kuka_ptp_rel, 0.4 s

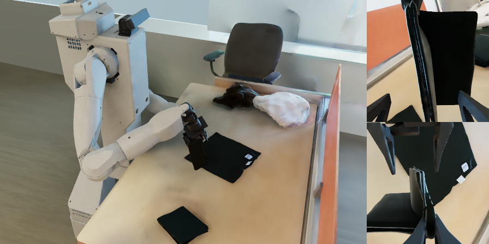R joints -30 -49 37 121 19 -8 78, 486 -111 261, 18 47 -86, 72 53 44, 9. L joints -12 17 -25 -111 -10 -5 21, 464 -52 167, 63 -78 -1, -73 -59 -36, 75. Camera 862 -1466 1298, -27 78 -56, 95 32 0

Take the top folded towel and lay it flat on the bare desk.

R: GRIP(0.0)
L: PTP_REL {A1 1.16, A2 -0.89, A3 -0.57, A4 1.26, A5 -0.12, A6 -0.38, A7 0.06}
L: GRIP(34.8)
